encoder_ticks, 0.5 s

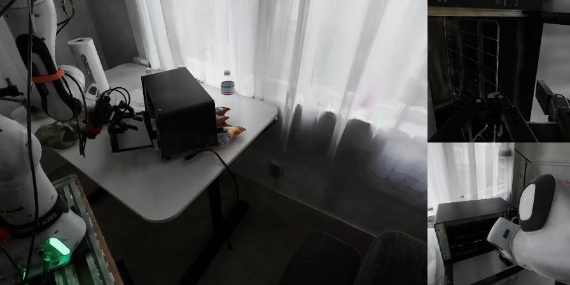R joints 26 16 31 -149 -100 124 67, 355 294 104, 77 -15 -61, -60 13 -79, 38. Camera 149 -568 646, 42 66 -62, 81 -58 -7
2342,2226,2399,352,910,3456,2815,38

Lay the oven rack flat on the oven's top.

2344,2277,2375,377,874,3382,2842,38
